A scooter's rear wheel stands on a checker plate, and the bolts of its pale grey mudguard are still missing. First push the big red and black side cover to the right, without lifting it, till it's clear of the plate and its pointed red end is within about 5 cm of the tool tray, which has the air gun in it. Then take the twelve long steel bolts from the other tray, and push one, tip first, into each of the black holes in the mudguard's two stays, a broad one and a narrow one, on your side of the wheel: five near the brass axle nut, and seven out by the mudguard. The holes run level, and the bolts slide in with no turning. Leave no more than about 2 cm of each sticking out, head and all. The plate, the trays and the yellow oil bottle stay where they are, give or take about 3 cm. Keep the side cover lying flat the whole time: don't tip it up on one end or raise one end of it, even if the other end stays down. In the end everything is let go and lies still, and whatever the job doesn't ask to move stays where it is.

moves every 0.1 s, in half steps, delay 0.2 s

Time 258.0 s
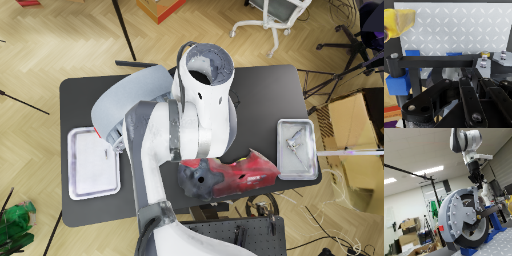C577 R508645288496600507416500446013e527548169

R492500519
R492500517
R492500517
R492500517
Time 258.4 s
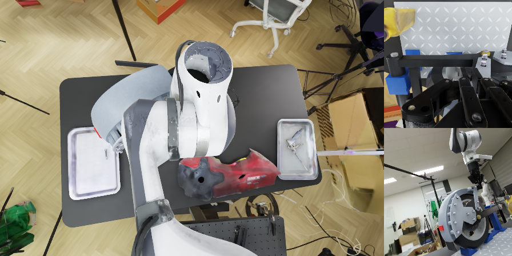C577 R507645289496600507416500446013e526549169

R495500513
R498500508
hold
hold
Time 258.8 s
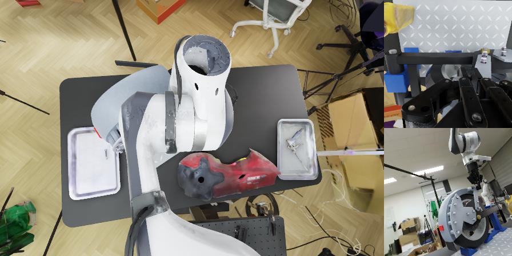C577 R506645290496600506417500445013e524550171

hold
hold
hold
R502500498500500500514
R502500498500500500513
